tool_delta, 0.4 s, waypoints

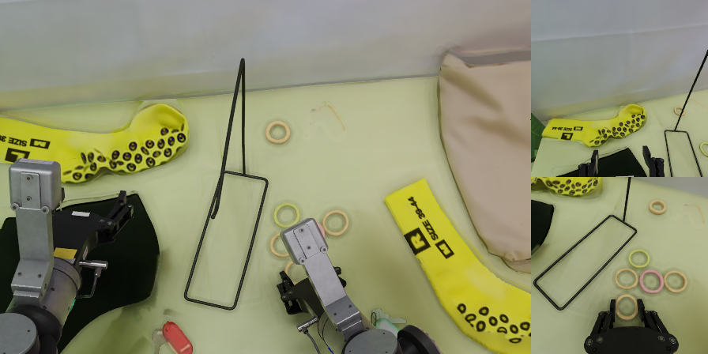R 48 968 217, -29 76 58, 90 1 44, 33. L -218 819 276, 6 59 81, 100 1 -8, 70. Camera 983, 0 94 35, 100 0 0

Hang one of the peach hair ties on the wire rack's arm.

R512503479497513493489
